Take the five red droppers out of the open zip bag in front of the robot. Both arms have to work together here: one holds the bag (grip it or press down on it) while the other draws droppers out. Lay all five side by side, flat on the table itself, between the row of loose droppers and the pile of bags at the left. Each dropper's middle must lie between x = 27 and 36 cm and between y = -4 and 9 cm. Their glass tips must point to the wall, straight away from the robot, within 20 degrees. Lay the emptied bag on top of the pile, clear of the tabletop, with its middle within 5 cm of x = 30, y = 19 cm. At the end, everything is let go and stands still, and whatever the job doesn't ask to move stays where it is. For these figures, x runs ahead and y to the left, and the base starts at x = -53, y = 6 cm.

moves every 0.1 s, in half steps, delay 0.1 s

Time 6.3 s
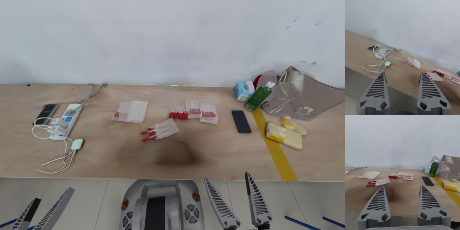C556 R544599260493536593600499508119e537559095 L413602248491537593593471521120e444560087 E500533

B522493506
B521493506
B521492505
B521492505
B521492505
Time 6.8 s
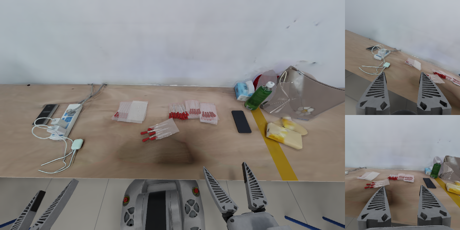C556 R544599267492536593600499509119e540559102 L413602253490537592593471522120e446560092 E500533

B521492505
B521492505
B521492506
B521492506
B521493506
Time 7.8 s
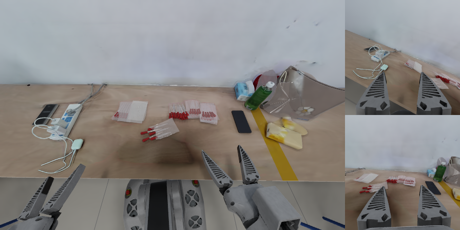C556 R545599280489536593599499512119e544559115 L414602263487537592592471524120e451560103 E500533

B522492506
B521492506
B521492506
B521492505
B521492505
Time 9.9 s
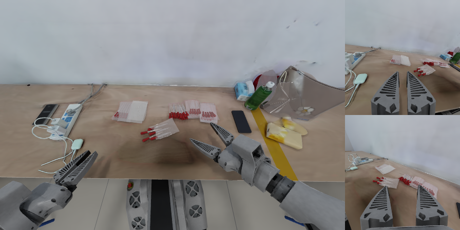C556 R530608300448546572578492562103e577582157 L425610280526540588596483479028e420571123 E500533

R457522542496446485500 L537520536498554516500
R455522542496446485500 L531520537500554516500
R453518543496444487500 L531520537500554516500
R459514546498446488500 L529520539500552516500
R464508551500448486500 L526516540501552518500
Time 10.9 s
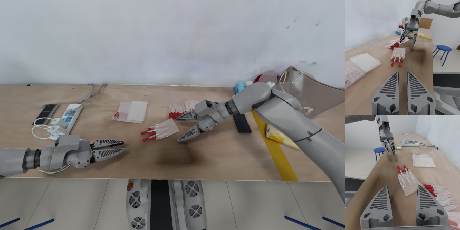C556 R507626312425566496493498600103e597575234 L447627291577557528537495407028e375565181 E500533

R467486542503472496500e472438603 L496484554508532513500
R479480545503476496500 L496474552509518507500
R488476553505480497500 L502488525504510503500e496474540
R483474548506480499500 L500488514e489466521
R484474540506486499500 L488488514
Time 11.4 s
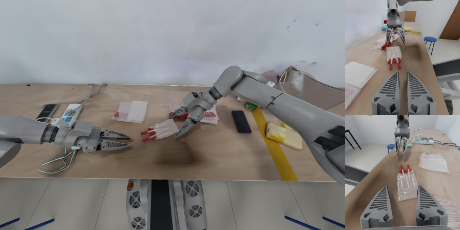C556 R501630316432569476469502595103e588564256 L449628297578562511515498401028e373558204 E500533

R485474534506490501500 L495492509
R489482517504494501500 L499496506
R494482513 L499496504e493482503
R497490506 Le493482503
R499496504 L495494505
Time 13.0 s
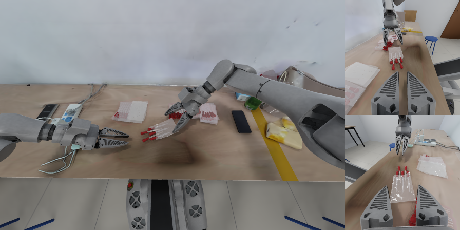C556 R497630321433570474463500593103e582557264 L448627299577562512516500401028e371553205 E500533

R494526497e504494501
R496526497500502500500e506490501
R494508511
R495508505
R498512502
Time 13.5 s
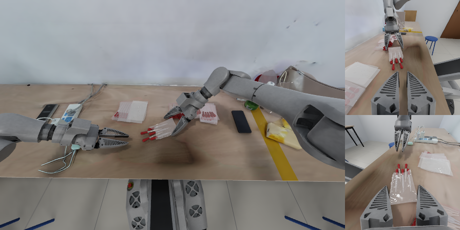C556 R495636320433570474464501593103e580558265 L448627299577562512516500401028e371553205 E500533

R498514498500500500495
R501516496500500500495e502494502
R500518498500500498494e502492502
R498502510502502500494
R497500506502502500494
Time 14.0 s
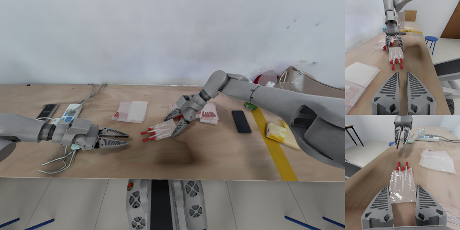C556 R495639320433570474464501593095e580557265 L448627299577562512516500401028e371553205 E500533

R500502502500500500494
R502504500500500500494
R502502498500500500494
R500502498500500500494
R502502500500500500494
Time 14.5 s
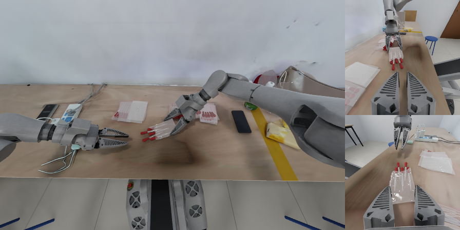C556 R494639320433570474464500593084e580557265 L448627299577562512516500401028e371553205 E500533

R502502500500500500494
R500502500500500500495
R500500500500500500494
R500500500500500500507
hold
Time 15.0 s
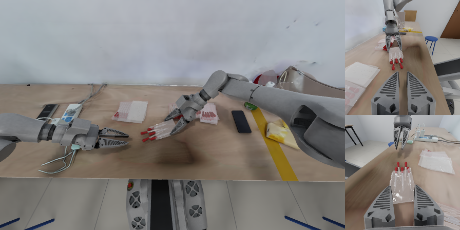C556 R495639320433570474465500594081e580558265 L448627299577562512516500401028e371553205 E500533

hold
R506500489
R510500477
R514502474
R514504474
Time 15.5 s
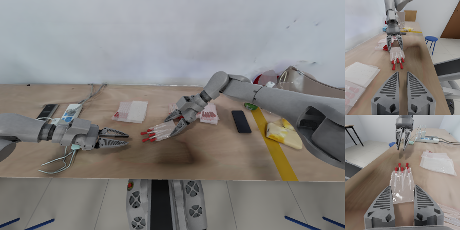C556 R495639318433569474464500593080e583557264 L448627299577562512516500401028e371553205 E500533

R513504482
R508504485498510498500
R502504486498516498500e546474477
R504504486498518498500e546474475
R507498497500510498500
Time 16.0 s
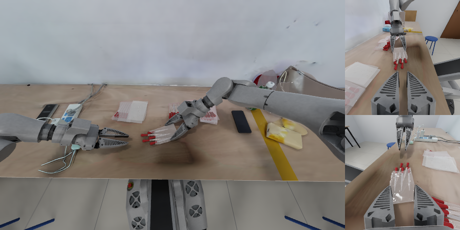C556 R495639313431569479471500596080e592554259 L448627299577562512516500401028e371553205 E500533

R503500494500512498500
R497502493500518500500
R499502492498522500500
R503502492498514500500
R505504493
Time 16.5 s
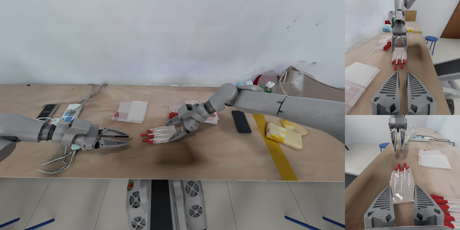C556 R495639312429570488483499599080e599551254 L448627299577562512516500401028e371553205 E500533

R502502498
hold
hold
hold
hold
hold
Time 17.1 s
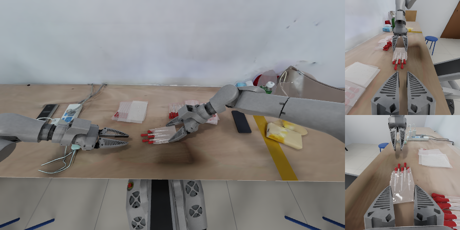C556 R495639311429570489485500599080e600551253 L448627299577562512516500401028e372553206 E500533

hold
L512512502
L521520505
L523522508
L513512506e498484516
L512510504e495478517
L502502514
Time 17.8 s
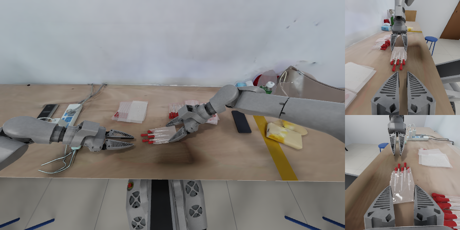C556 R495639311429570489485500599080e600551253 L453632299577562512516499401028e372554208 E500533

L509504509
L509506505502502500500
L508508503e500490514
L510508503e498486514
L502500510
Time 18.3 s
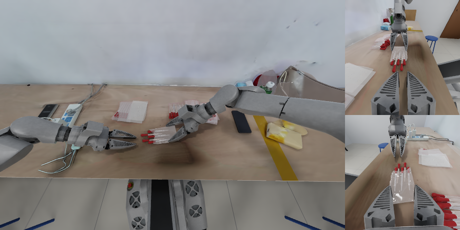C556 R495639311429570489485500599080e600551253 L455634300577562511515500401028e373553210 E500533

L503500507
L504502503
hold
hold
hold
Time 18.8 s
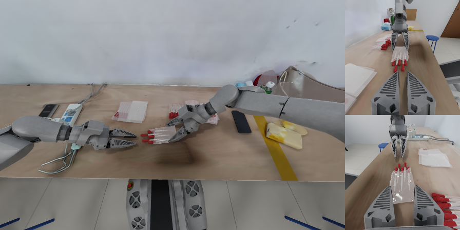C556 R495639311429570489485500599080e600551253 L455634301577562512515500401028e373552212 E500533

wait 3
L522508501500504500500
L542514504500506500500
L547512507500506500500
L541512508
L525512506
L510516502e504494517
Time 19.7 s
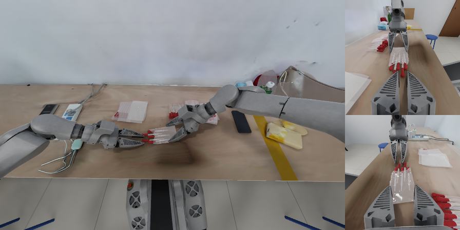C556 R495639311429570489485500599080e600551253 L464637302577563509511501401028e376556216 E500533

L502510500500502500495e500486516
L495496507500502500495
L500500500500500500495 B500500500
L500500500500500500495
L499502496498500500495
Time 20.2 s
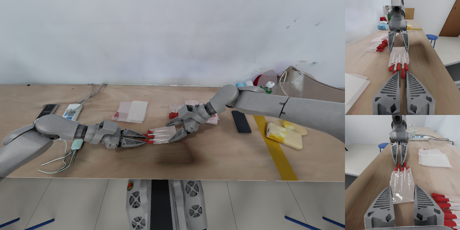C556 R495639311429570489485500599080e600551253 L465639302577563509511501401020e376555217 E500533

L499504496498500500495
L501500496500500500495
L501500496500500500495
L501502496498500500495
L501502496498500500495
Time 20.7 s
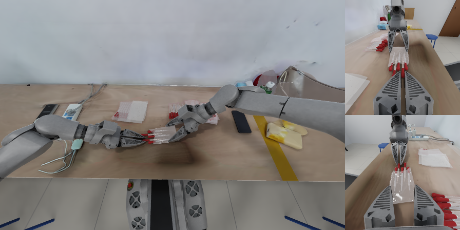C556 R495639311429570489485500599080e600551253 L465639302577563509511501401011e376555217 E500533

L500500498500500500495
L500500498500500500495
L500500498500500500495
L500500500500500500495
L500500500500500500495
L500498500500500500509
hold
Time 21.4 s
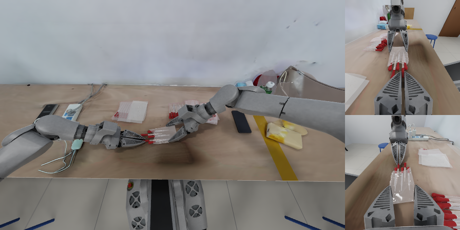C556 R495639311429570489485500599080e600551253 L465639302577563509511500401007e376555217 E500533

hold
hold
L484498500
L468496497
L448498494
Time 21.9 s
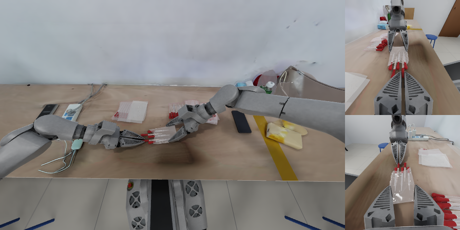C556 R495639311429570489485500599080e600551253 L463639302577563509511500401008e376555217 E500533

L436500492e488474498
L434502492e490472500
L435494502
L453496501
L462470498
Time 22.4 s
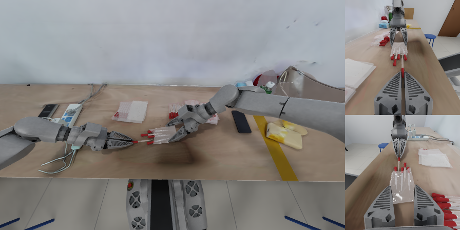C556 R495639311429570489485500599080e600551253 L449639300577563509511500401008e373550215 E500533

L460440498
L471456502e488466498
L488486502e497482506
L495494505
L499494504
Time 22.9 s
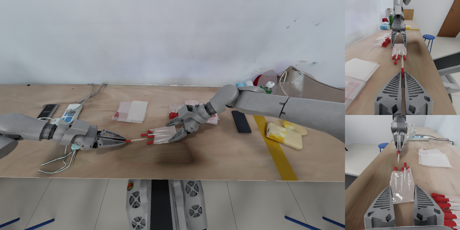C556 R495639311429570489485500599080e600551253 L443632299577563508511499401008e371545214 E500533

L501496504
L501496504
hold
hold
hold
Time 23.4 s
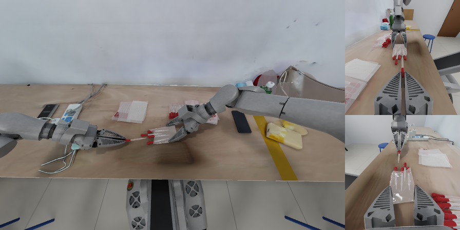C556 R495639311429570489485500599080e600551253 L443631299577563509511500401008e370544213 E500533

L533496525500476500500
L563492550500448500500
L571502539496440501500
L570510531494440501500
L572510533494440501500
L574512534496442501500e520572499
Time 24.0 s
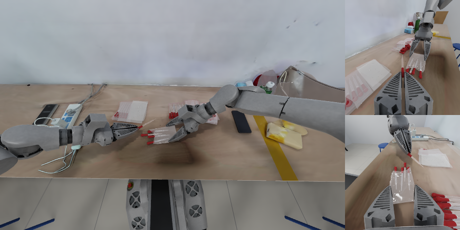C556 R495639311429570489485500599080e600551253 L458627315565561545556501417008e369544206 E500533

L580510534496444501500e538608514
L584520523494450497500
L561510513496470497500
L562506520498468498500
L540506518500474500500
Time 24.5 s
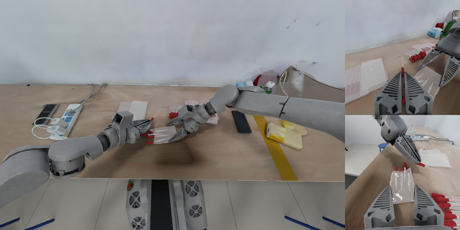C556 R495639311429570489485500599080e600551253 L472628325539562568586501449008e380564210 E500533

L566508520498466498500e602600532
L565512538498452498500
L592514534497450493500
L572510533499460496500e667578519
L557510527499468496500e664566487
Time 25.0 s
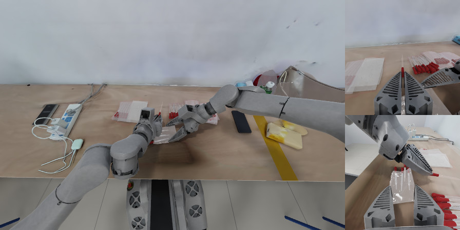C556 R495639311429570489485500599080e600551253 L484630335511562578599502485008e407586219 E500533

L542536515497484495500
L537554510495498495500
L508542513e526510488
L500524510e529514480
L511522492498502500514
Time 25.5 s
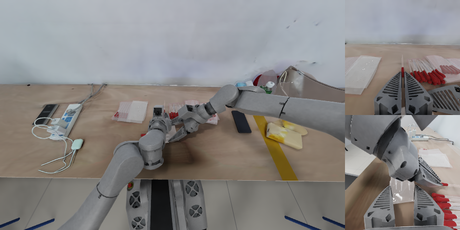C556 R495639311429570489485500599080e600551253 L490636342503562579600500496008e427593218 E500533

L507514491498502500512
L503508494498500500506
L501506496
L501506496
L499508496
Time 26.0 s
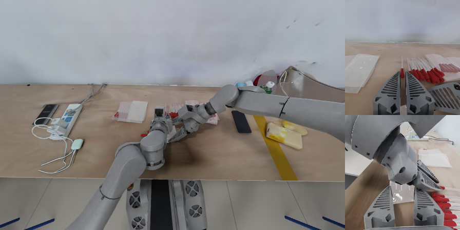C556 R495639311429570489485500599080e600551253 L491638341503562578600500496019e429594216 E500533

L501506496
L501504496
L500504498
L500504498
hold
L499480492
L500456484
L487448476502516500510e484508475
L472456469502534498510e434502470
L448476456500548500505
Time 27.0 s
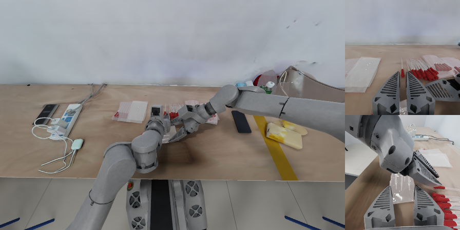C556 R495639311429570489485500599080e600551253 L489631337510562578599499488025e424594214 E500533

L435484452500556502500
L422490456503558507500
L423492464505558507500e316358484
L422494468503554505500e355350484
L437494488503532505500
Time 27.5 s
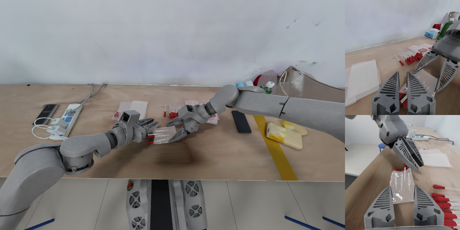C556 R495639311429570489485500599080e600551253 L478629323548562562580497440027e386575208 E500533

L437496486505534505500
L446500470504552501500
L428500471504556503500
L429500475504550503500
L435500478504544501500
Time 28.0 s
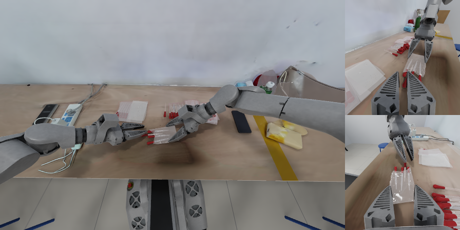C556 R495639311429570489485500599080e600551253 L464632314569563536548498412027e373555208 E500533

L444504479504542501500
L450506480504542499500
L474496496506524499500
L494488511506506499500
L503490507
